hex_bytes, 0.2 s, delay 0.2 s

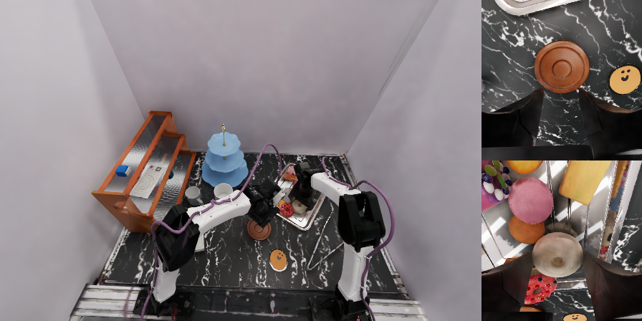R 303 820 471, 22 95 21, 78 -4 -63, 66. L 91 755 362, 30 92 26, 67 -1 -74, 52. Camera 847, 1 74 68, 100 -2 0

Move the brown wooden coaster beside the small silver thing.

8028017F9800800800B907BA7DF8898177EF7EF9C1
